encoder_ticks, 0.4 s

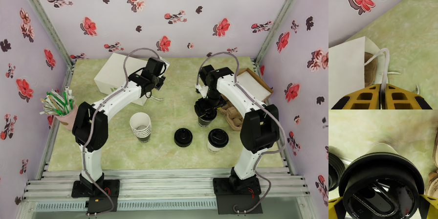R joints 19 103 88 -75 1 -5, 311 -201 135, -1 -1 -100, 41 -91 0, 75. L joints -35 111 94 -25 -18 10, 478 40 195, 75 -14 -65, -44 -83 -34, 4. Camera -168 8 965, 51 0 -86, -2 -100 0
2264,3218,3045,1190,2054,1990,75,1648,3316,3118,1767,1844,2164,4

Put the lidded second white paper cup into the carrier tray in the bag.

2263,3219,3101,1129,2053,1989,70,1649,3320,3123,1749,1848,2165,0
